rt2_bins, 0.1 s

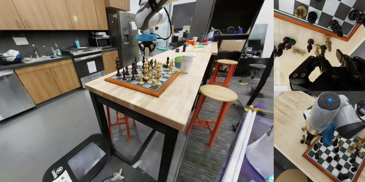R 747 -227 112, 17 -24 -95, 84 54 2, 40. Camera 152 424 271, 65 -58 -49, -67 -74 -3

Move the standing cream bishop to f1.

0 128 128 128 128 128 128 140
